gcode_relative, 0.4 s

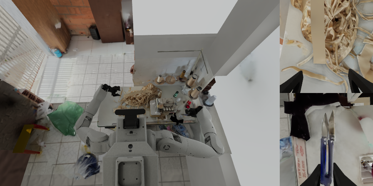R 327 -628 84, 3 35 -94, 100 -7 1, 18. L 608 165 168, 3 -66 -75, -100 1 -5, 67. Camera -99 -43 1526, 45 -2 -89, -5 -100 0

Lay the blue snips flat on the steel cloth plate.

T1 G91 G1 X-26.7 Y55.9 Z28.4 A4.3 B-1.6 C-12.2 S14.6
T2 G91 G1 X0.0 Y0.0 Z0.0 A0.0 B0.0 C0.0 S68.5
